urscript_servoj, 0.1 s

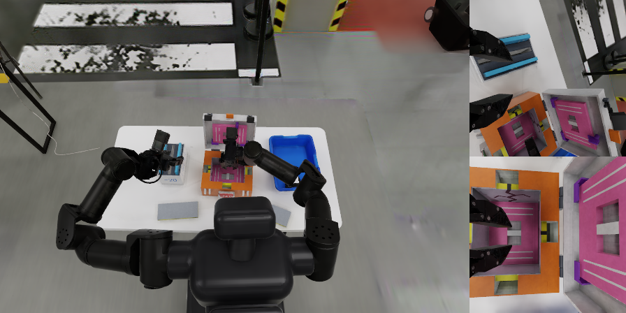R joints -60 -15 67 -79 -133 29 -86, 487 12 135, 20 -1 -98, -7 -100 0, 30. L joints -29 63 -12 -121 102 73 35, 474 254 270, 59 -24 -77, -41 -91 -3, 54. Camera -129 30 1339, 49 -3 -87, -3 -100 2
servoj([-1.0528, -0.2578, 1.1629, -1.3732, -2.3140, 0.5107, -1.4940]) # right
rq_move(183) # right
servoj([-0.5068, 1.1039, -0.2071, -2.1059, 1.7870, 1.2718, 0.6031]) # left
rq_move(123) # left

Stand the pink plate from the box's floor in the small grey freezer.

servoj([-1.0337, -0.2120, 1.2195, -1.2797, -2.2409, 0.5008, -1.3964]) # right
rq_move(184) # right
rq_move(124) # left
